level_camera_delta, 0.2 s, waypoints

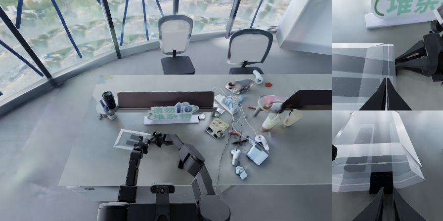R -122 1187 621, -83 51 23, 26 0 97, 14. L -169 1131 567, 19 57 80, 98 -4 -20, 1. Camera 1211, 0 79 62, 100 0 0

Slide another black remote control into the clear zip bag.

R480494500500500503501 L505500499500501500499
